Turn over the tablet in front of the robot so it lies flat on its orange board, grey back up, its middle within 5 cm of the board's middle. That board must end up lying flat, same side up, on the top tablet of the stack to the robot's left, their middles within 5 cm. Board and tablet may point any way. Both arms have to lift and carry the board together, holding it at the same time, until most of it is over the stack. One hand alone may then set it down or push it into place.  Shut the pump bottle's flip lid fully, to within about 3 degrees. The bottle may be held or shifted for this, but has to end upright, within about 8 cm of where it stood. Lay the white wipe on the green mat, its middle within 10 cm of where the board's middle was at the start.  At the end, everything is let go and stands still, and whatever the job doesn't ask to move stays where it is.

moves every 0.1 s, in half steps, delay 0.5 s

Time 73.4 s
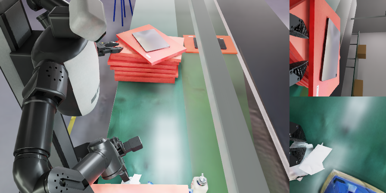C543 R476748383527596501531492405011e433637317 L460686566581521555556500417048e363610546

hold
hold
hold
hold
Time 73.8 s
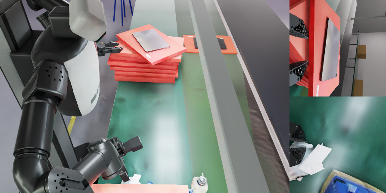C543 R476748383527596501531492405011e433637317 L460686566581521555556500417048e363610546

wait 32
R500482504
R501464510
R506436521
R510416527
R513414537502496496490
R517420541502496494490
R522440550502494494490
R523454560504490494490
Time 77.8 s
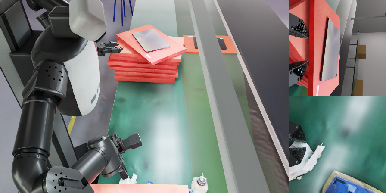C543 R475741385525597501531493405010e433635316 L460686566581521555556500417048e363610546

R519470546502492496490
R520480550502492496490
R525488562504490496490
R527490566504490494490
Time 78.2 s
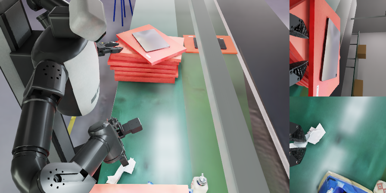C543 R477726393527596503533493406010e437634317 L460686566581521555556500417048e363610546

R529492564504490494490e545536536
R527494568504488496490
R527498568504488496490
R519498544504492496490
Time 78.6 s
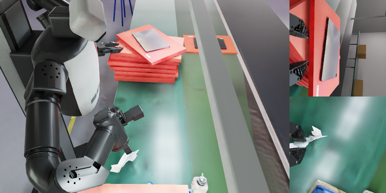C543 R480722405528596507540495408010e445638321 L460686566581521555556500417048e363610546

R521498542504494496490
R526498556502490494490
R529496568504488494490
R521496544502494496490
